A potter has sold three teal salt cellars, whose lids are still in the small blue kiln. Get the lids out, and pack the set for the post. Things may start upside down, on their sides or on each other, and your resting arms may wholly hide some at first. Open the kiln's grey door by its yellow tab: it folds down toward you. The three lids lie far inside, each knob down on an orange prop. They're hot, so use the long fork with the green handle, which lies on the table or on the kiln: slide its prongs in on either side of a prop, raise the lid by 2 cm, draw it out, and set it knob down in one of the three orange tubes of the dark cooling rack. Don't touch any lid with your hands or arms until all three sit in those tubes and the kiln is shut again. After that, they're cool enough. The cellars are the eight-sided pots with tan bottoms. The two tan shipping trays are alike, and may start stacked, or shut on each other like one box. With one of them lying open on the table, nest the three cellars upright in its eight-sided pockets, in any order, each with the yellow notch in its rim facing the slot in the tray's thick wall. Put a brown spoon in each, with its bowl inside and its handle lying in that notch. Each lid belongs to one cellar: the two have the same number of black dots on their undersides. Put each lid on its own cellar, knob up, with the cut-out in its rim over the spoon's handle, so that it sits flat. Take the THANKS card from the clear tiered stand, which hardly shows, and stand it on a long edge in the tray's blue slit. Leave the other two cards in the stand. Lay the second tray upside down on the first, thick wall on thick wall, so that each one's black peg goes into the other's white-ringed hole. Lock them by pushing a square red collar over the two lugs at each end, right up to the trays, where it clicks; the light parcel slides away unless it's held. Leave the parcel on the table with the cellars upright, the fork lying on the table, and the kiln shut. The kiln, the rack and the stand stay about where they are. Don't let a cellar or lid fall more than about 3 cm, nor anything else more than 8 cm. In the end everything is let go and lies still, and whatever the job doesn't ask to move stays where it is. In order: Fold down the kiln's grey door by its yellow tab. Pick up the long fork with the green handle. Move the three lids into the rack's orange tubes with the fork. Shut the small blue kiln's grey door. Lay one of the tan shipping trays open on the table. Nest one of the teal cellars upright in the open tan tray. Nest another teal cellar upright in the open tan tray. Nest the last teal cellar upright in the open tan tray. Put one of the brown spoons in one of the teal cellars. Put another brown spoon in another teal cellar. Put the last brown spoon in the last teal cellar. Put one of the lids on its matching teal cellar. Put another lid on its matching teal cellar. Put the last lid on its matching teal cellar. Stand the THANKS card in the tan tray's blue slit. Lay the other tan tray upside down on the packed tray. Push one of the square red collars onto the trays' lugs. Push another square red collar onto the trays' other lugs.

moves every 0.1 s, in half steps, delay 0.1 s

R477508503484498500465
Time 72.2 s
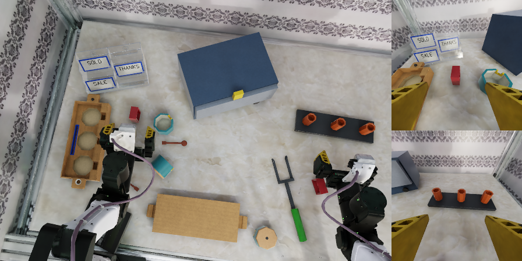C576 R603711285511538592599502487093 L454714310507537593599506490093

R452516504469498499465
R431498519468492498483
R429468533476492499500
R438458534480496498500
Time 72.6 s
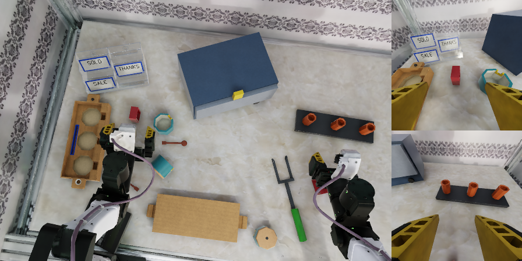C576 R592713288505550586600500494059 L454714310507537593599506490093

R440460530480496498500
R435460528480496498500
R435460528482494496500
R456474519486498498500
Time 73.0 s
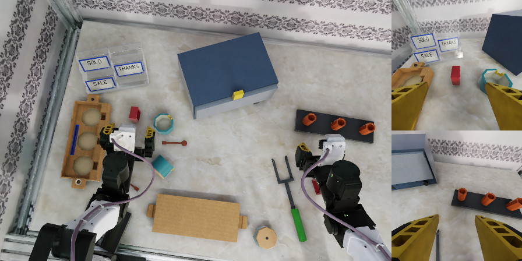C576 R580706294500556583600499501059 L454714310507537593599506490093

R456482519483498498500
R452488520479498496500
R434474532479494496500
R426464535480492498500
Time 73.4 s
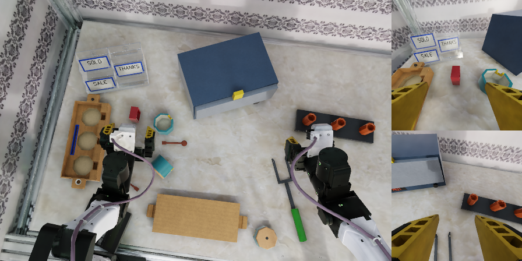C576 R571702298496562578600498506059 L454714310507537593599506490093

R429468533479492496500
R433476528476492496500
R431480522473492495500
R429482520473492495500
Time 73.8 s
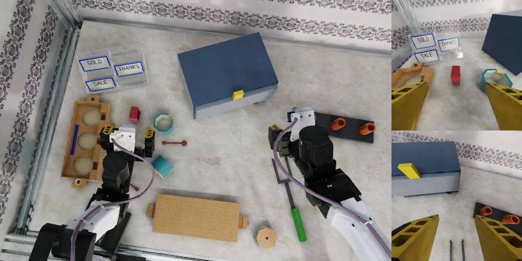C576 R559695305491568573599499514059 L454714310507537593599506490093

R428480519473490495500
R431480519473490495500
R431480519473490495500
R429480520475490497500
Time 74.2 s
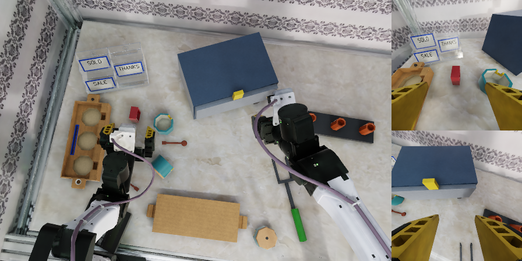C576 R547689311488574566598498520059 L454714310507537593599506490093

R448494505478492497500
R455504505482494499500
R464510506484496500500
R458504518490496500500
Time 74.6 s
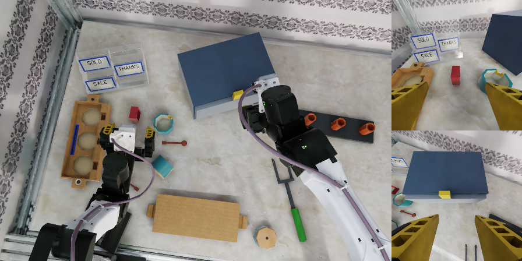C576 R540686315486578561597499523059 L454714310507537593599506490093

R458500518493494501500
R463500511493494501500
R469500506494496502500
R477508506
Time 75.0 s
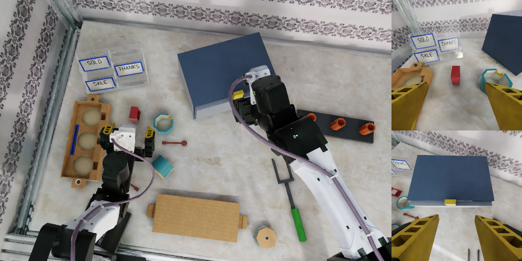C576 R536684319485578561597500525059 L454714310507537593599506490093

R479516506
R480518511498498501500
R480518511
R478516515
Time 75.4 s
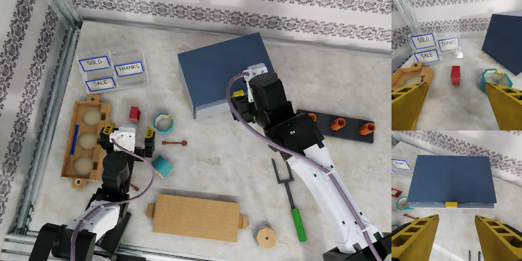C576 R535686320485579560597500525059 L454714310507537593599506490093

R478512515
R480508513
R480500511
R482494509505498503500
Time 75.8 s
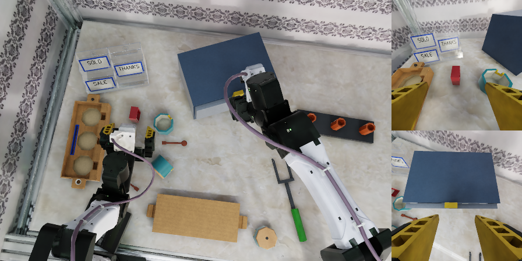C576 R535688321485580559597499525059 L454714310507537593599506490093

R482494509505498503500
R482494509504498505500
R483496508
R488496507
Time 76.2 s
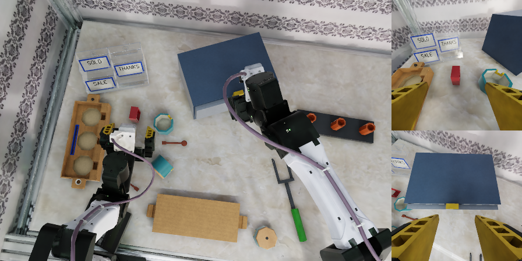C576 R533688321484579560597500526059 L454714310507537593599506490093

R492500503
hold
hold
hold
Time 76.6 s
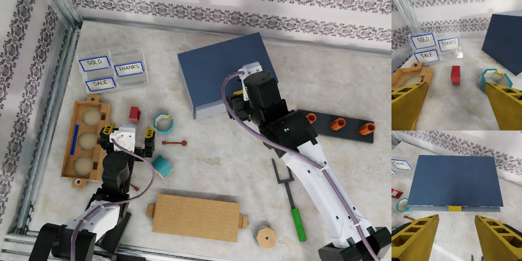C576 R532688322483578560597501526059 L454714310507537593599506490093

hold
R493510508503500500490
R488518514503500500489
R490518513503500500494
R491526512
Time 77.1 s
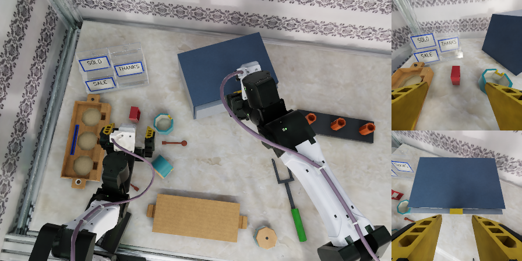C576 R531689323483578561596501526048 L454714310507537593599506490093

R495522509
R496520511
R498520507
R500524503
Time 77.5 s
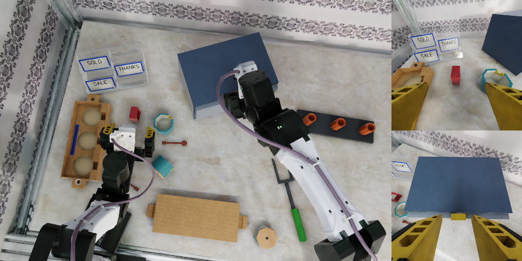C576 R530692325482577561596501526048 L454714310507537593599506490093

R501524502
R502526503496500498500
R503534500495500497500
R506534498492500496500
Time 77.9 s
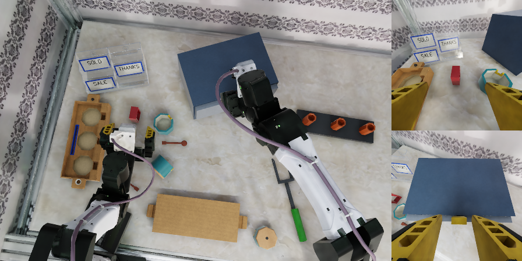C576 R529693326482577562596501526048 L454714310507537593599506490093

R506524498
R508512497
R508508497
R508508497
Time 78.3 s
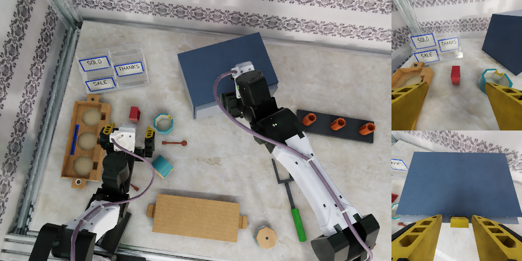C576 R529695326483578561596501526048 L454714310507537593599506490093

R508508497
R508506497
R508506497
R508506497
R508506497
R505506496
R503506495
R503506495
R503506495
R502506496
R502504496
R502504496
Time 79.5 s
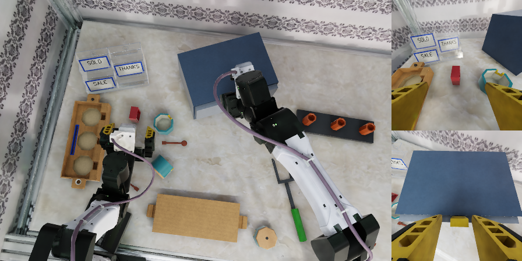C576 R529695326483578560596501526048 L454714310507537593599506490093

R502504499
hold
hold
R500498500503500500495
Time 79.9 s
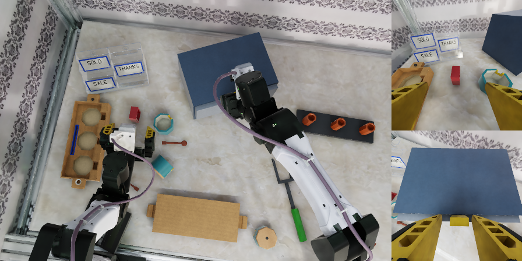C576 R530696325483579559596501526048 L454714310507537593599506490093

R500498500503500500495
R498496501503500500495
R498482507505500503495
R496480508507500502495
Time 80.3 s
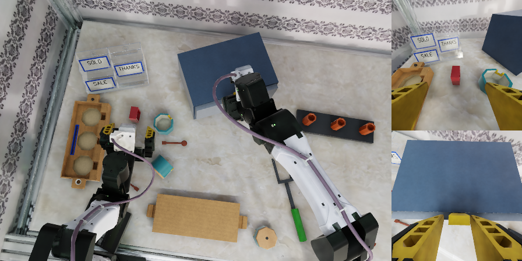C576 R530699325484580558596500526040 L454714310507537593599506490093

R496480508507500502495
R495480507507500502495
R498480507505500503495
R499482506504500502495
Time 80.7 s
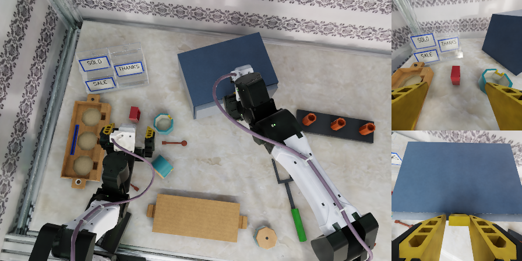C576 R530698325483579559596501526033 L454714310507537593599506490093

R498484504504500502495
R497484502504498502495
R498484504504498502495
R497484502504498502495
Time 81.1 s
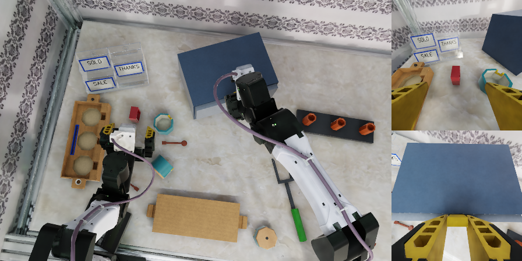C576 R531698325484579559597501526026 L454714310507537593599506490093

R497484502504498502495
R497486502504498502495
R497486502504498502495
R498480497511500504508
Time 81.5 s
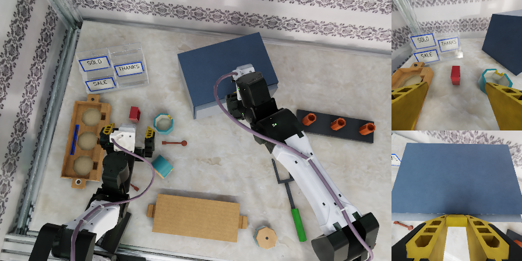C576 R531698325484579559597501526026 L454714310507537593599506490093

R497474490519500505500
R503480472523500507500
R505484455523500507500
R508494445521500507500
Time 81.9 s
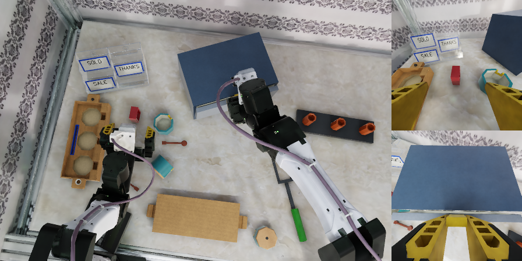C576 R531698322482575564596501527026 L454714310507537593599506490093

R509502444518502506500
R507510448518502506500
R507518448518502506500
R509528450518502506500
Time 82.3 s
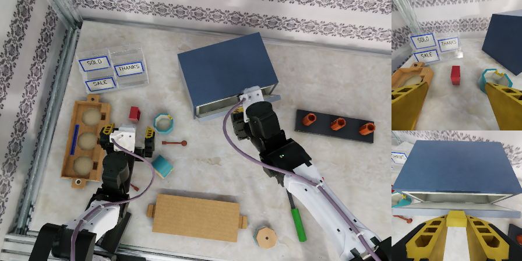C576 R534701314480569570596501527026 L454714310507537593599506490093

R507536451515502506500
R505546455512502506500
R506556457511502504500
R506572457507502502500
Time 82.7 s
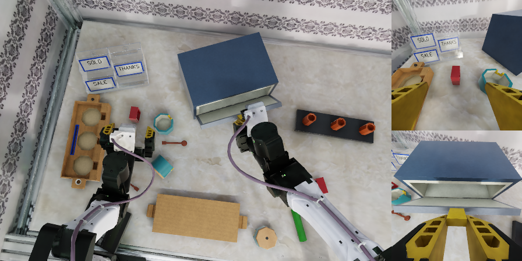C576 R535705309478560577596501527026 L454714310507537593599506490093

R506586457504502502500
R508598458
R508608458492500496500
R507608461486500496500
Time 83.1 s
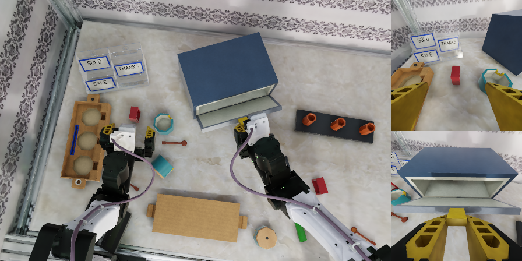C576 R535707307476550583596501527026 L454714310507537593599506490093

R507614464482500494500
R507620464478500492500
R507626464475500491500
R507630464474500490500
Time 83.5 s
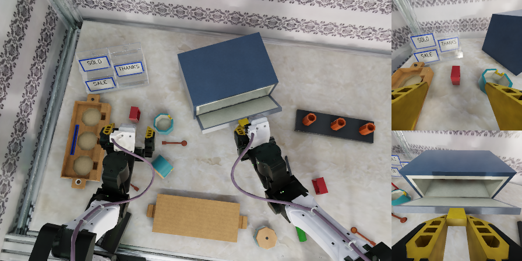C576 R536708307476546585596501526026 L454714310507537593599506490093

R509634463471500490500
R509640460469500489500
R511638459467498488500
R511638459466498489500
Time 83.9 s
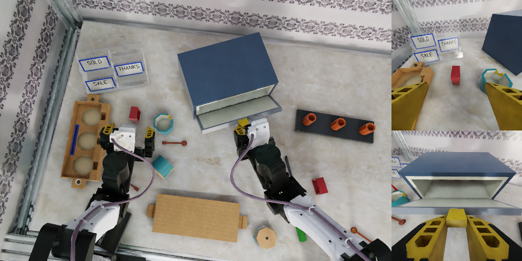C576 R535708308476544587597502526026 L454714310507537593599506490093

R511636456464498487500
R511636456464498487500
R511636456464498487500
R512642454463498486500
R512642454463498486500
R512642454463498486500
R512642454463498486500
R512642454463498486500
R512642454463498486500
R512642454462498487500
